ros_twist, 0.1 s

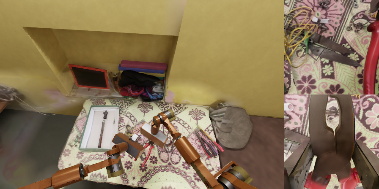R 551 -63 140, 0 1 -100, -58 -82 -1, 31. L 532 41 184, 43 -28 -86, -54 -84 0, 82. Base. Camera 255 1 995, 62 0 -78, 1 -100 0

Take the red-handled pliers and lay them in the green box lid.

right_twist: {linear: {x: 0.005, y: 0.054, z: 0.013}, angular: {x: -0.03, y: -0.07, z: -0.11}}
right_gripper: {position: 0.000}
left_twist: {linear: {x: -0.126, y: -0.133, z: 0.005}, angular: {x: -0.02, y: 0.05, z: -0.26}}
left_gripper: {position: 0.083}
cmd_vel: {linear: {x: 0.000, y: 0.000}, angular: {z: 0.01}}
